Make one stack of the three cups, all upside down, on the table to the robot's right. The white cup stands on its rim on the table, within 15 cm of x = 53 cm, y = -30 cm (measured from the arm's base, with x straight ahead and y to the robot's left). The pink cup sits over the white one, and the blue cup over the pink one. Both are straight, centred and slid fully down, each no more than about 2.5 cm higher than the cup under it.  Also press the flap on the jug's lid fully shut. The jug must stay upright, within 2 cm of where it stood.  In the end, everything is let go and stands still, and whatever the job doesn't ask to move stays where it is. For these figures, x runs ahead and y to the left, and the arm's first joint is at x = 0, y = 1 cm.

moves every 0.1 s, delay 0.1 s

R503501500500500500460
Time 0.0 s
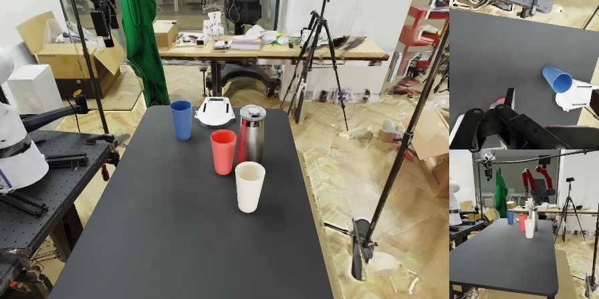C536 R426560463501597524492476597087e306499434

R505501500500500500460
R521504502498499502460
R536507503497499503460
R563512506495498504460
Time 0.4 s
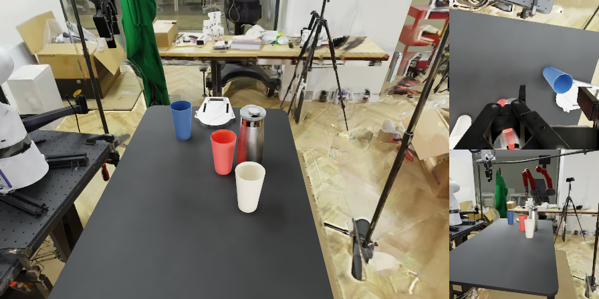C536 R427561463500597524492476597058e309498434

R584517508493497506460
R601523509492496506460
R611528511491496507467
R615531512491497506477
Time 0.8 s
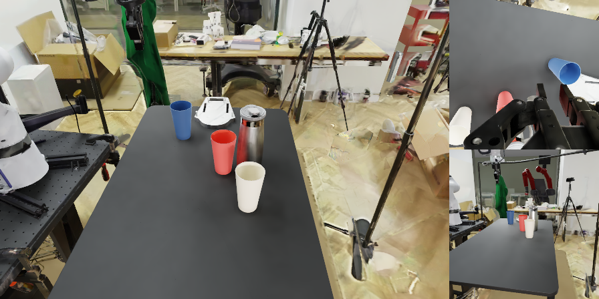C536 R446565465496598519491481598018e330492436

R617532513491497505487
R617532513492498502500
R616532514492499500500
R615533514492499498500
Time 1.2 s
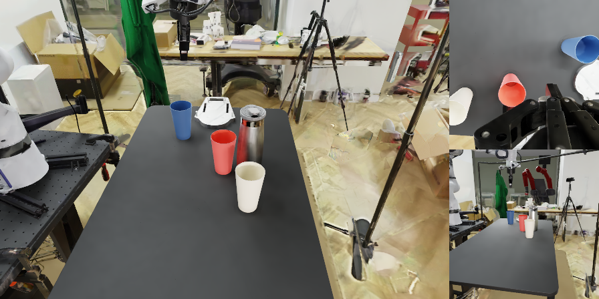C536 R476576468491599511487488598000e365495439

R613534516492499497500
R606533516493499495500
R599533515493500495500
R578525511494501496500
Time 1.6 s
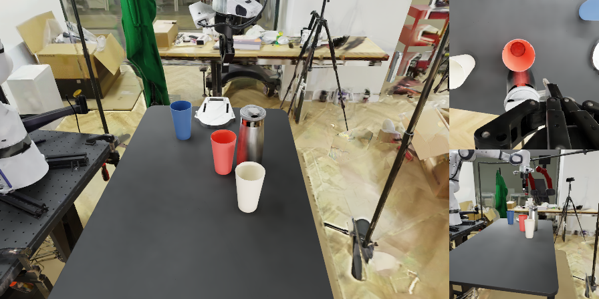C536 R506586471496600505484494599000e391509442

R560518507495501496500
R539509503496501498500
R524501500497501499500
R513496498497502500500
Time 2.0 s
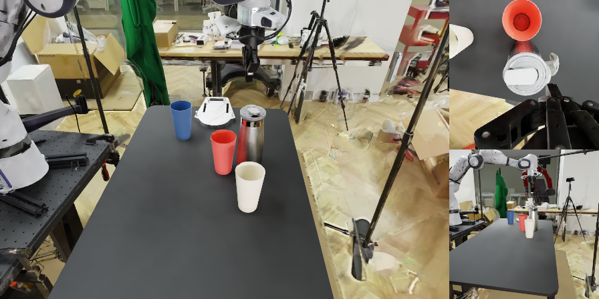C536 R523594474499600503483497599000e406523445

R507494498497502500500
R503495497497502500500
R501497497497501500500
R500498497497501500500
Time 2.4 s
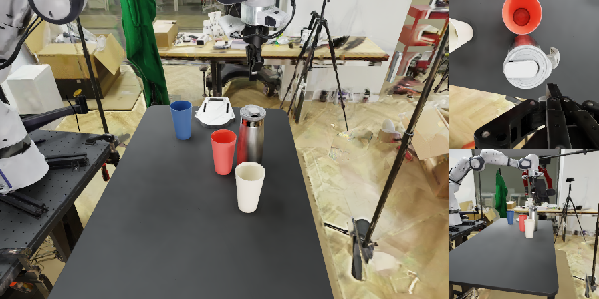C536 R525593474500600503484497599000e408526446

R500499498497501501500
hold
hold
hold
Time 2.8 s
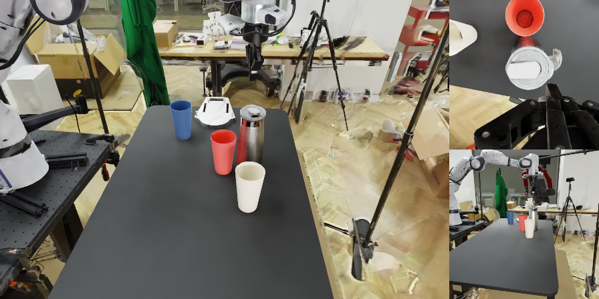C536 R525593474499600500484500599000e408527446

hold
hold
hold
hold
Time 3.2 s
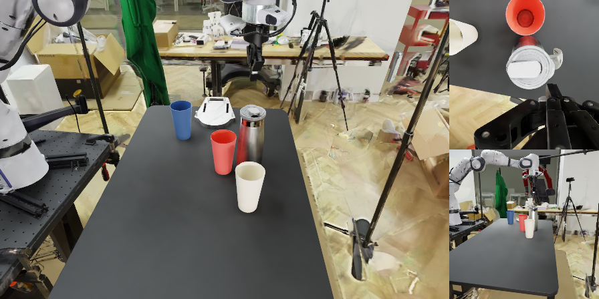C536 R525593474499600500485500599000e409528447

hold
R499501498
R500502497
R502511490
R504520482
R506536476501501500500
R508549472
R507553478
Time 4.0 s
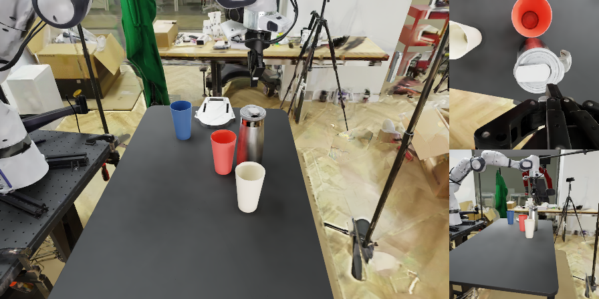C536 R526598469498600499487501599000e410529446

R504551486502499498500
R501541494502499498500
R499532499501498498500
R499523501501498498500
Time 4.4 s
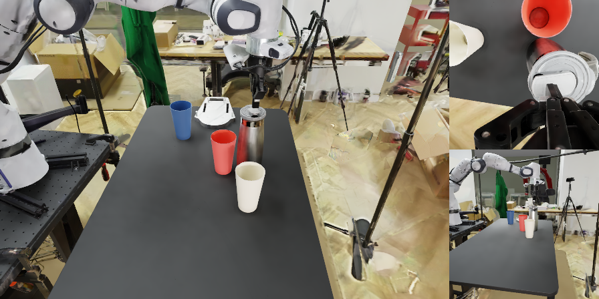C536 R527613464498600499489501599000e412531444

R499518500502498497500
R500513500501498497500
R499512500501498498500
R497513500
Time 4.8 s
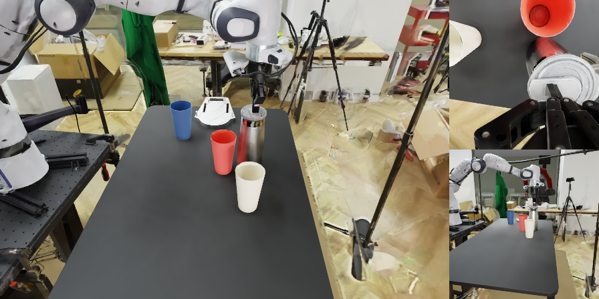C536 R528616464498600499488501599000e412532444

R497513499
R497513499
R497513499
R497513500
R497513500
R496513499
R495513499
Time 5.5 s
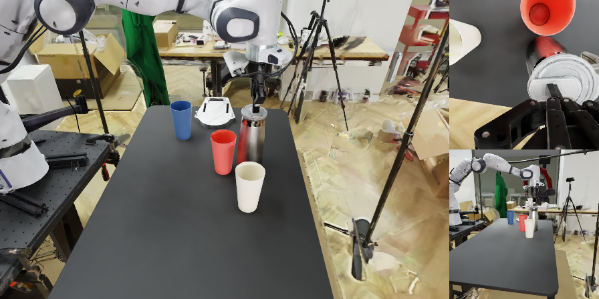C536 R528616464499600499488501599000e412531444

R495513499
R495513499
R496513499
R496513499
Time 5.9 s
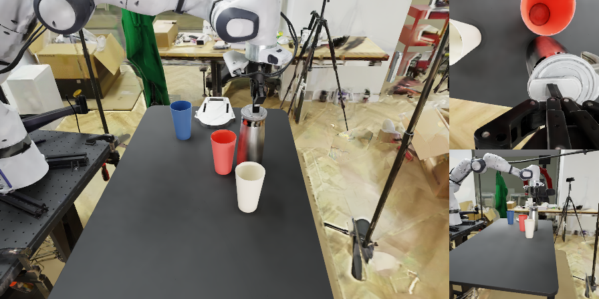C536 R528616464499600499488501599000e411531444

R496513499
R496513499
R496513499
R496512499
R496511499
R496505499
R496498499
R496481499501498500540
R496464499501498500540
R492458488509507502540
R487456477517517505540
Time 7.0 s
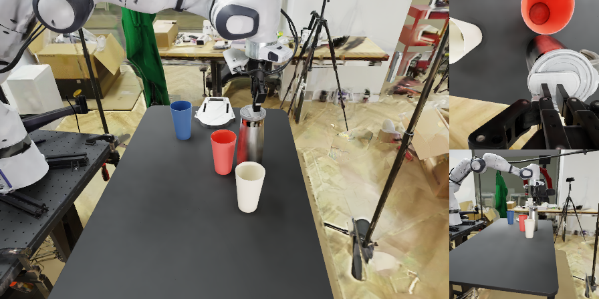C536 R528613464500600499489501599018e411530443

R482474464527528508540
R480492455532535510540
R476509453535539511540
R474518456535541511536
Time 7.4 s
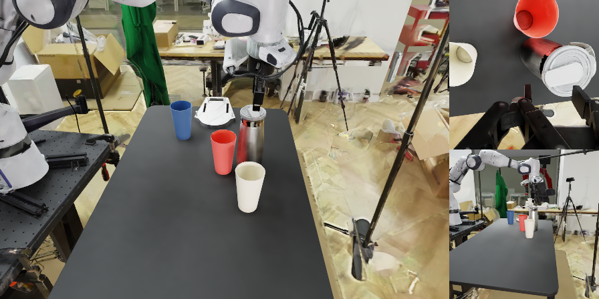C536 R526606453497597523515477596056e409526434

R475521461534542509526
R475521464533543509517
R474520465532544509508
R473519464532545509500
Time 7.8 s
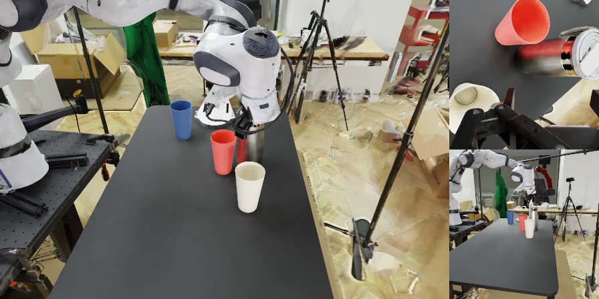C536 R521614437505583556553451569087e405523420

R473518464531545509500
R473519463530546510500
R473520463529546510500
R474521463528546510500
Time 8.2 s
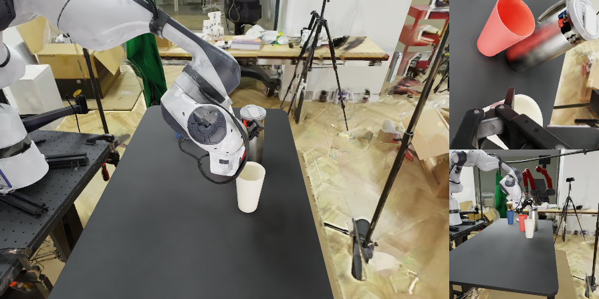C536 R516622424528562573579441520087e400521410

R474522465528546510500
R474523467527545510500
R476527471527545510500
R477531475526545511500
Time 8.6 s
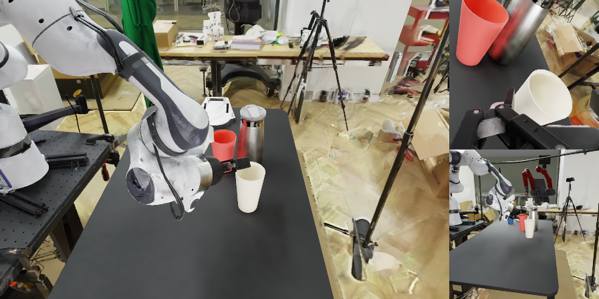C536 R511631412557543570580452465087e396520403

R482540486527544513500
R486548496528543514500
R493553507526538514500
R498556513523533513500
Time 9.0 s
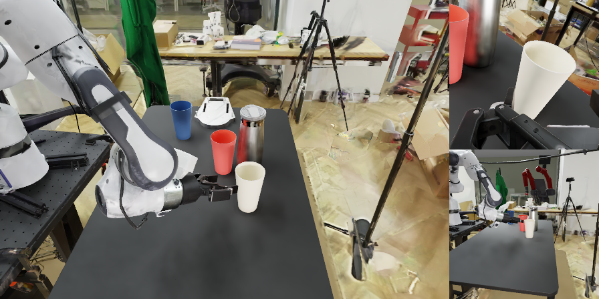C536 R507643407580533550558477422087e395522399

R501545512517524510500
R503535509512517508500
R503521504506510506500
R504511500503507504500
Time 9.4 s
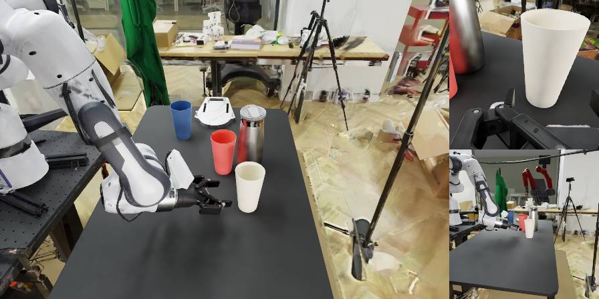C536 R506657412587532537539498408087e400529397

R504504498501504503500
R503502498500503502500
R502501499500503502500
R502502500500502503500
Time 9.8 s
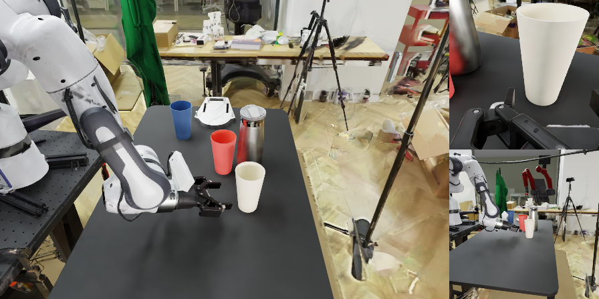C536 R507658411588532535537500407087e401531397

R501502500500502503500
hold
hold
hold
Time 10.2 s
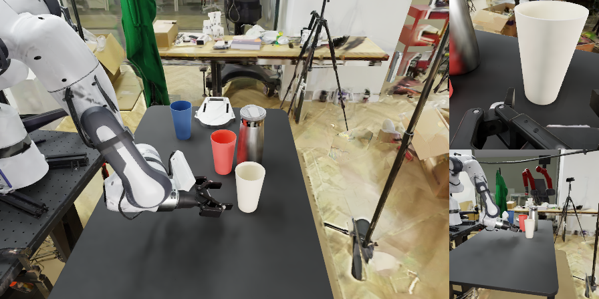C536 R507659411588534534536501407087e401530397

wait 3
R501500500
R502501501
R509509504
R515516507
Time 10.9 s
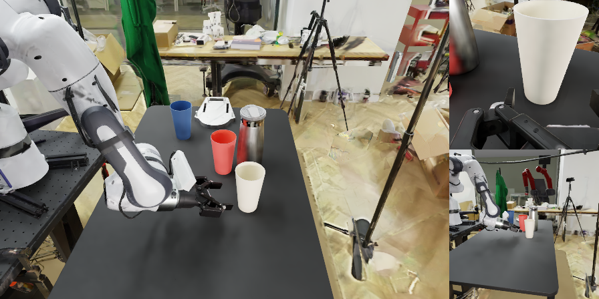C536 R507659411588535533535501406087e401531397

R526525512
R534532515
R537532515
R537530514
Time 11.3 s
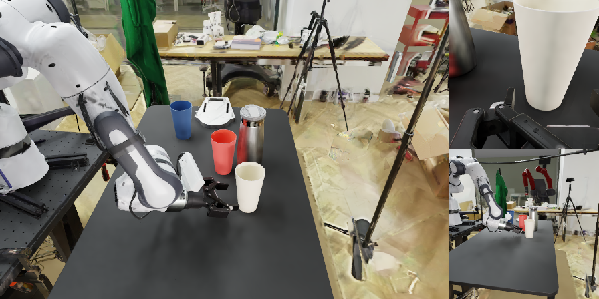C536 R513663415588535533535501406087e405536398

R532524510
R527519506
R520514502
R515511499
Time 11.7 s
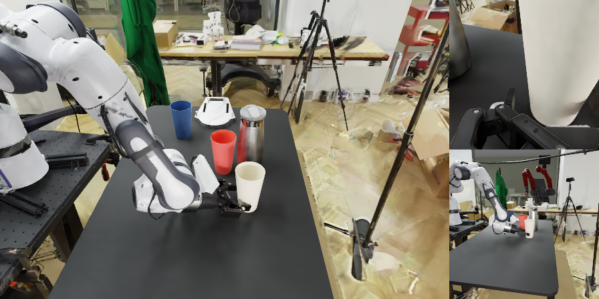C536 R522668419588535534536501407087e410544400

R509508498
R505507497
R503506498
R502505498
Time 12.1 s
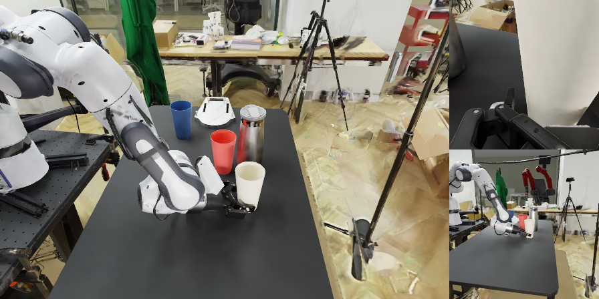C536 R525670419588534533535500406087e411546401

R501505499500500500460
R501504499500500500460
R500504499500500500460
R500503499500500500460
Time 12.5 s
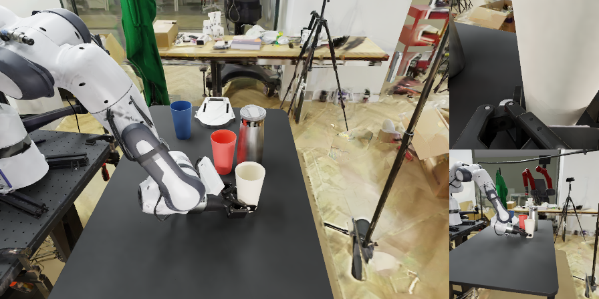C536 R525670419588535533535500406068e411547401

R500501500500500500460
R500501500500500500460
R500501500500500500460
hold
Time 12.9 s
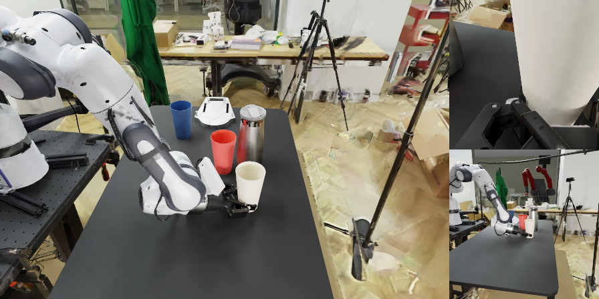C536 R525670419588535533535500406063e412547401

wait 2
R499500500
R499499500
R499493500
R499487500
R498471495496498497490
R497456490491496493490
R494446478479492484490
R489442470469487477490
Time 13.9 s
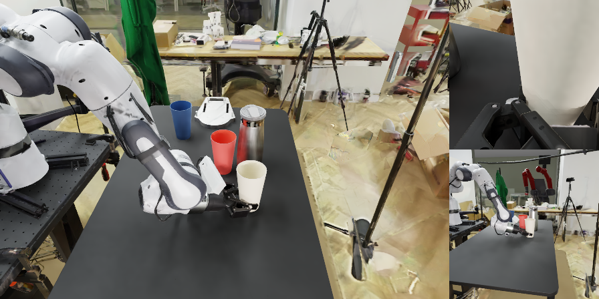C536 R527667416588534532536495407063e411545401

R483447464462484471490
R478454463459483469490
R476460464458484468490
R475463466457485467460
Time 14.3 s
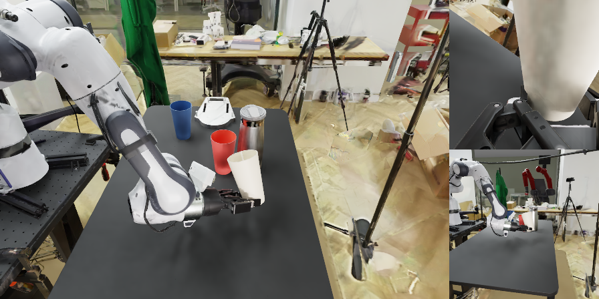C536 R525654404591523534541454421056e408539400

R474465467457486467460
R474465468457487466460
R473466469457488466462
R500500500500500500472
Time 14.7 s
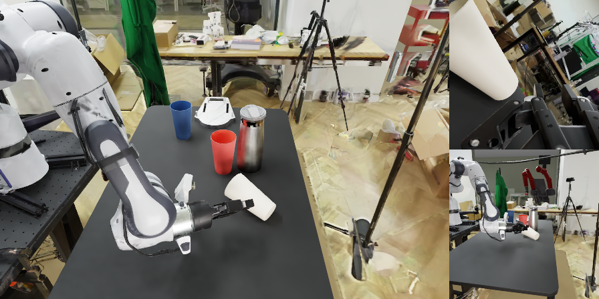C536 R520647392592510539528415455023e406539396

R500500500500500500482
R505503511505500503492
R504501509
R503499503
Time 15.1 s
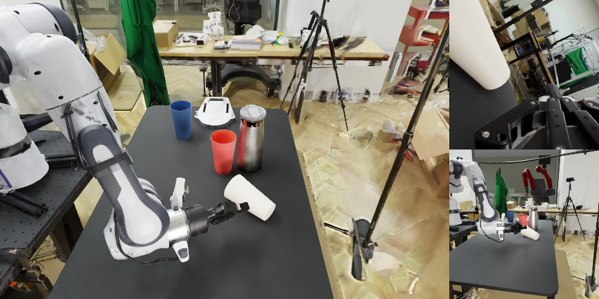C536 R519646390591508540525412460000e405539395

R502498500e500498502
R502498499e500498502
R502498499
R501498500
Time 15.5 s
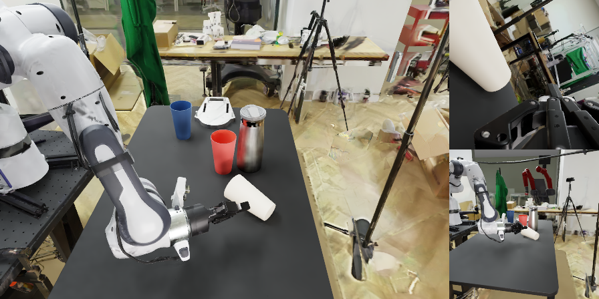C536 R519646391591507540525412459000e405539395

hold
hold
hold
R500499500499499501540
R500499500498499502540
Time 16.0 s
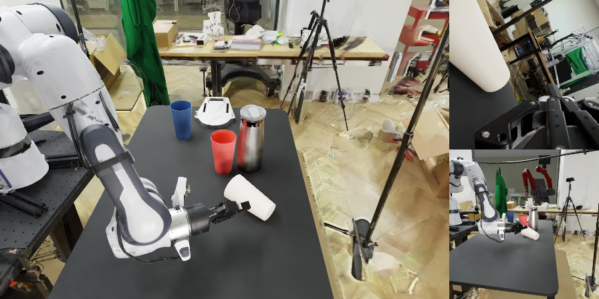C536 R519646390591507540525412459002e405539396

R502498502495493505540
R504497505492488508540
R507494509486480514540
R509493511481475519540
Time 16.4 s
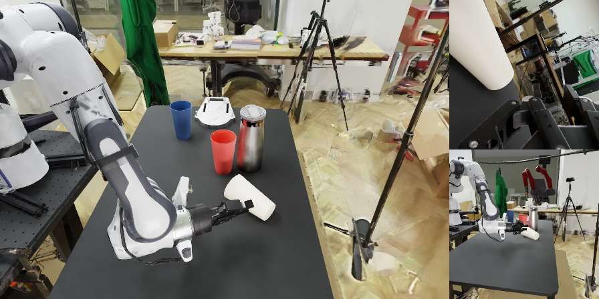C536 R520647391588514545532412465037e406538398

R511491513475471523540
R513491515471470526536
R512494516467470527526
R511497517465472527517
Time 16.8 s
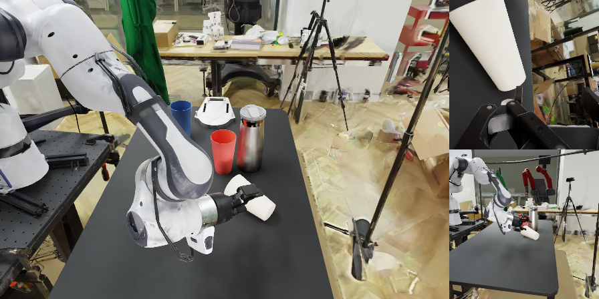C536 R524643394566545560557418499075e408535406

R509502517462474527508
R507506515461476526500
R506512516459478526500
R506518515457480525500
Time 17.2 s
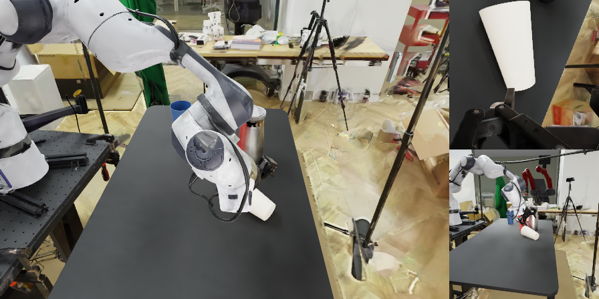C536 R528639401533580550571444543087e412534420

R506531517458483523500
R505542518459485521500
R501545511468488517500
R497544502477491513500
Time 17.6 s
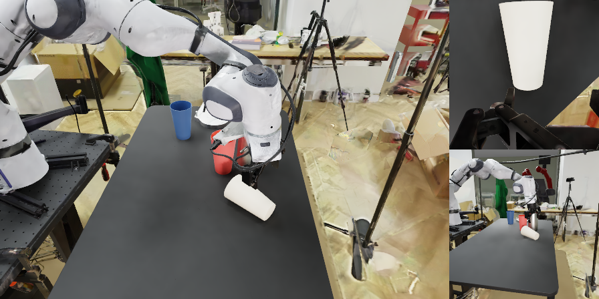C536 R532641411511598515569482570087e416539436

R493535491486495510500
R491525483492497508500
R490516480496498507500
R489512483498498507500
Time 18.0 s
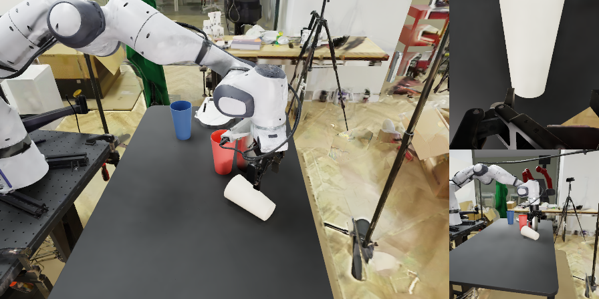C536 R534649414505600500567496574087e419548443

R487511487499498507500
R486512489500499507500
R489512491500499505500
R493509494501499503500
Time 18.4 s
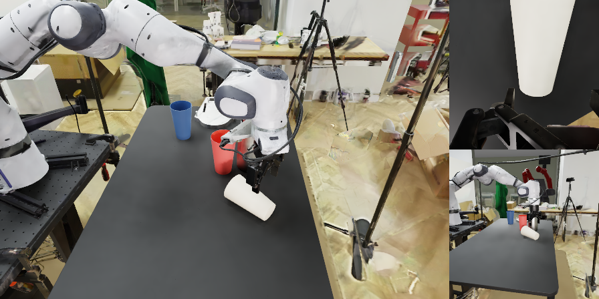C536 R532650411502600499566500575087e419549442

R497505499
R499501503
R500499504
R500498503
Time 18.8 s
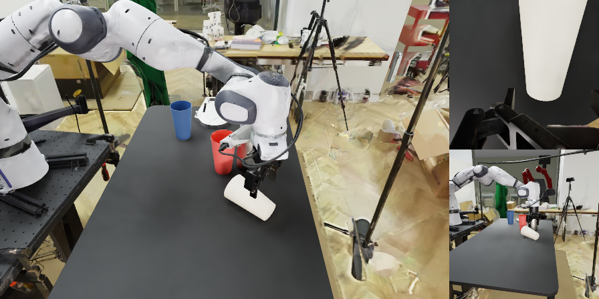C536 R531652410500600499566501575087e420550441

R499498501
hold
R499499500
hold
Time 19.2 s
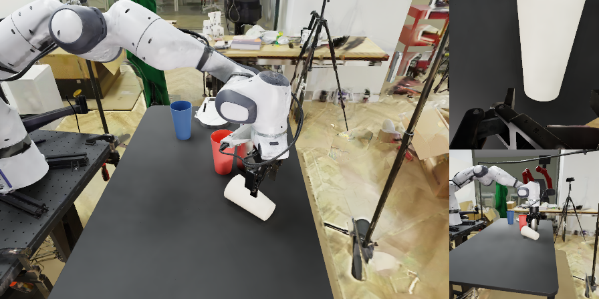C536 R531652410500600499566501575087e420550441

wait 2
R499498501
R499500501
R498501501
R497511501
R496520500
R497533500
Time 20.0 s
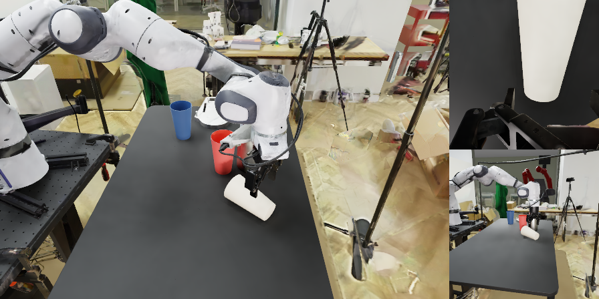C536 R530653411499600500565501576087e420551441

R499543498
R503547497
R505547497
R507539497499501497500
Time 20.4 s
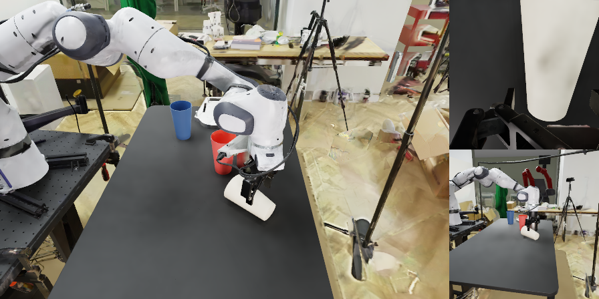C536 R528662411497600500565502576087e421554440

R509531498499501497500
R511522498499501497500
R512516498499501497500
R512512498499501496500
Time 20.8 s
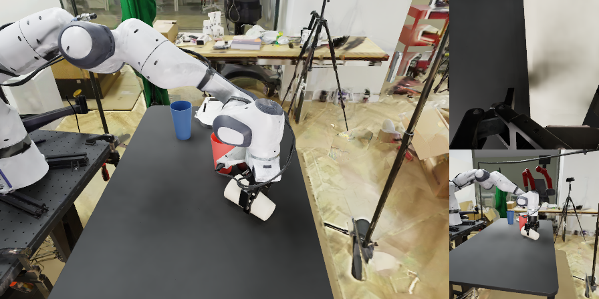C536 R527670411496600500565502576087e422559440

R511509499500501496500
R511508499500502497500
R510507499500501497500
R510508499499501497460
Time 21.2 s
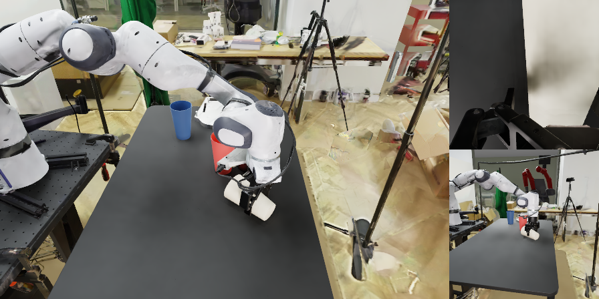C536 R528671411497600500565502576087e422560440

R508508499499501497460
R507508499499501498460
R505506498499501498460
R503504498499501499460
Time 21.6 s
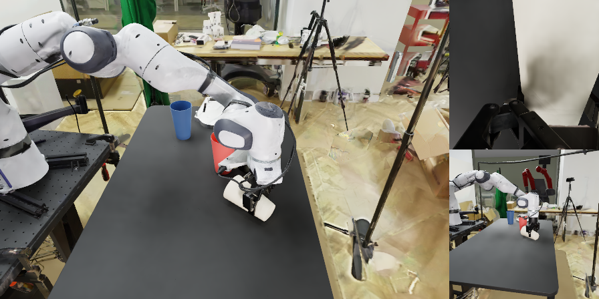C536 R529672411499600500565501576066e422561440

R502504498499501499460
R501504498499501500460
R501504498
R500504498
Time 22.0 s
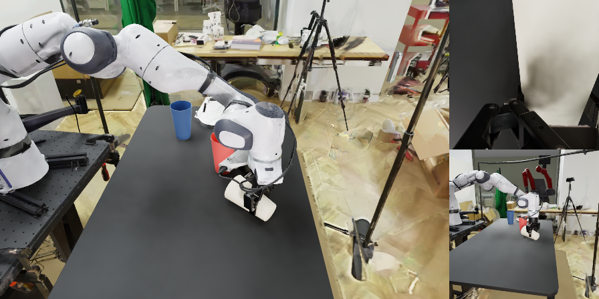C536 R530672411500600500566500576066e422562440

R499504498
R498504498
R498504498
R498504499
R498504499
R498504499
R498503499
R498502499
R498495499
R498488499
R498472492503497498490
R498457486507493497490
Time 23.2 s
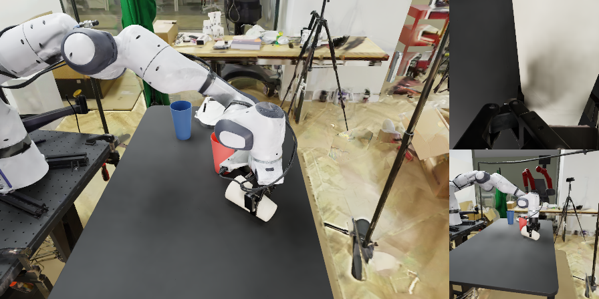C536 R530672410500600500566500576066e422561439

R495449474514485492490
R489446464521479488490
R482450458524475484490
R477456458525473480490
